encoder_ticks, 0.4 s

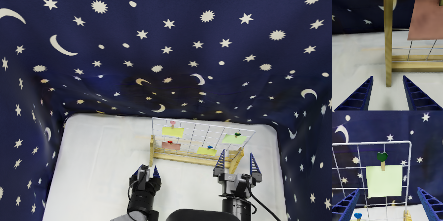R joints 5 -37 42 -140 65 57 -16, 397 -191 311, 100 -6 3, -6 -100 0, 92. L joints -10 35 -58 -114 -45 62 7, 388 121 92, 91 -5 -42, -6 -100 1, 50. Camera 75 54 1230, 45 1 -89, 7 -100 2
2109,1632,2521,450,2782,2696,1869,92,1933,2452,1391,753,1530,2752,2124,50

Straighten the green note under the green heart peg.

2129,1643,2512,445,2785,2678,1859,93,1941,2457,1387,739,1527,2757,2124,52
